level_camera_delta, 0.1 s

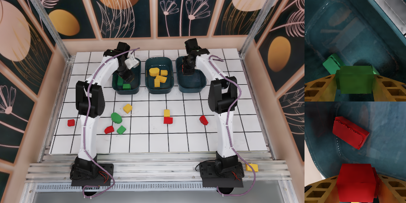R 174 871 719, -9 89 44, 1 44 -90, 42. L -168 867 666, 7 95 29, 74 15 -66, 42. Camera 956, -2 87 50, 100 2 0

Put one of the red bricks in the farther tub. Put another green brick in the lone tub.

R492535535505501500458 L505545517504504499458
